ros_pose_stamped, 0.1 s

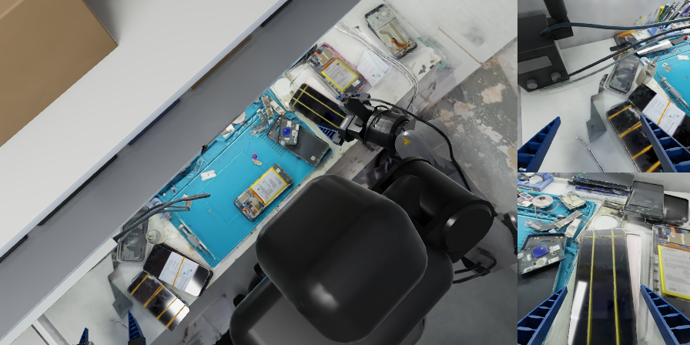R 244 -356 38, 74 14 -66, 23 -97 6, 95. L 235 414 155, 74 -31 -60, -38 -93 2, 101. Camera 152 15 1051, 11 -10 -99, -69 -72 0
right_pose: {position: {x: 0.2438, y: -0.3556, z: 0.0378}, orientation: {x: -0.902, y: -0.119, z: -0.414, w: 0.022}}
right_gripper: {position: 0.0946}
left_pose: {position: {x: 0.2346, y: 0.4138, z: 0.1548}, orientation: {x: 0.878, y: -0.168, z: 0.439, w: 0.093}}
left_gripper: {position: 0.1010}

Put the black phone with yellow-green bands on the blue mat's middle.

right_pose: {position: {x: 0.2446, y: -0.3545, z: 0.0328}, orientation: {x: -0.902, y: -0.118, z: -0.415, w: 0.024}}
right_gripper: {position: 0.0947}
